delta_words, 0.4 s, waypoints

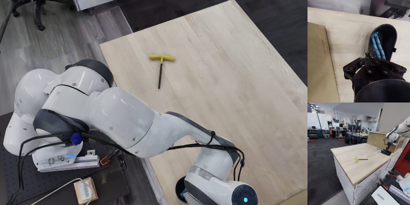R 198 967 94, -6 99 13, -44 -14 88, 4. Camera 1014, 0 90 44, 100 0 0

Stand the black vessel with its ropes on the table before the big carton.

R right 6 down 2 tipaway 0 close 4
